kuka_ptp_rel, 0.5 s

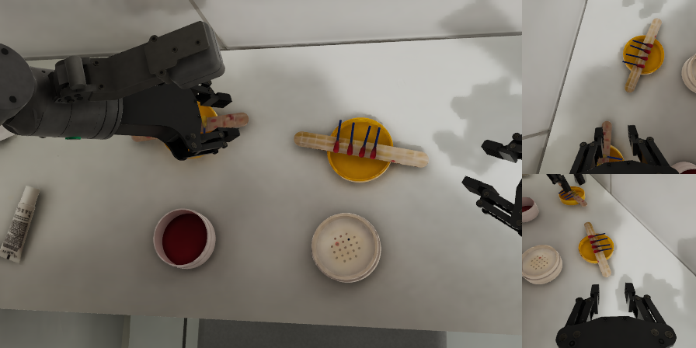R joints -44 56 19 -106 33 -3 53, 305 -258 75, 42 78 -46, 88 -48 0, 32. L joints -37 37 53 -115 -22 67 -36, 363 1 71, 18 -54 -83, -96 -29 -2, 32. Camera 154 -199 715, 22 23 -95, 4 -97 -23

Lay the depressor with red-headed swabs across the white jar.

R: PTP_REL {A1 14.50, A2 5.04, A3 -13.35, A4 4.76, A5 -1.40, A6 -0.24, A7 3.92}
R: GRIP(30.8)
L: PTP_REL {A1 -25.42, A2 -11.72, A3 24.19, A4 12.01, A5 -1.90, A6 1.04, A7 -8.49}
L: GRIP(30.7)
